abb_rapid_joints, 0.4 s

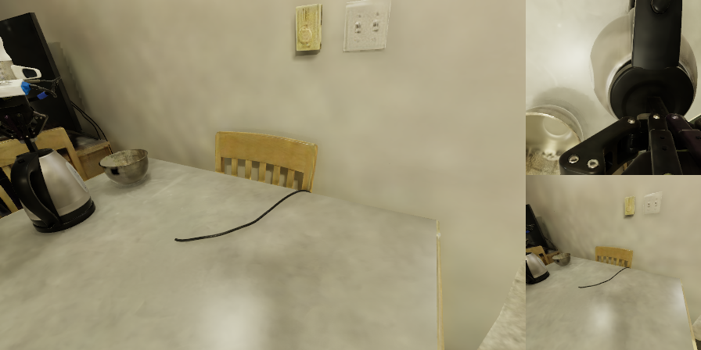R joints 36 30 4 -88 -3 118 -13, 543 437 232, 0 0 -100, -78 62 0, 0. Camera 286 -467 444, 75 47 -46, 50 -86 -7
MoveAbsJ [35.7,29.7,4.0,-87.6,-3.5,118.2,-13.0], vmax, fine, tool0;
g_MoveTo 0.0;

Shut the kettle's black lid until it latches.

MoveAbsJ [35.1,25.0,4.1,-93.1,-3.2,119.0,-13.4], vmax, fine, tool0;
g_MoveTo 40.0;
